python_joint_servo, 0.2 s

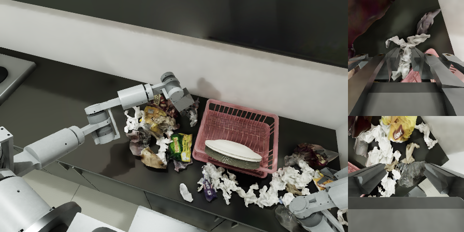R joints 141 -93 -39 -111 -51 138 -15, 399 -492 162, 0 -3 -100, -70 -71 2, 74. L joints 26 88 -43 -46 -46 69 -93, 654 115 45, 26 -26 -93, 64 -68 37, 22. Camera 15 -10 981, 53 18 -83, 33 -94 0
right.servo_j([2.456, -1.621, -0.682, -1.942, -0.897, 2.404, -0.261])
right.gripper.move(0.074)
left.servo_j([0.462, 1.542, -0.754, -0.803, -0.809, 1.206, -1.620])
left.gripper.move(0.022)

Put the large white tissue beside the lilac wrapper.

left.servo_j([0.463, 1.542, -0.754, -0.804, -0.809, 1.206, -1.620])
left.gripper.move(0.047)
